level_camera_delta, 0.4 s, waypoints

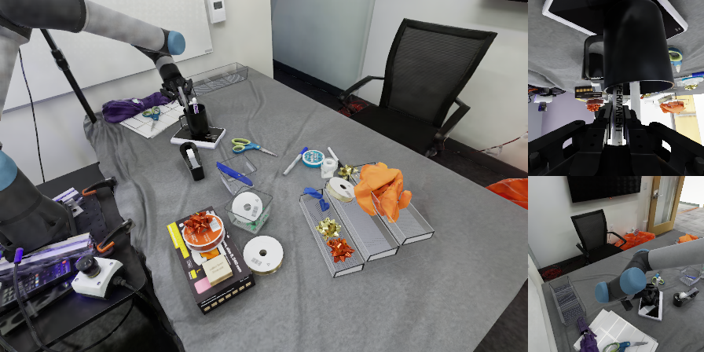R -328 468 938, 44 44 -78, 89 -8 46, 11. Camera 624, -4 68 73, 100 6 0

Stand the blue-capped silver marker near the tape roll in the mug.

R500498501501500500526
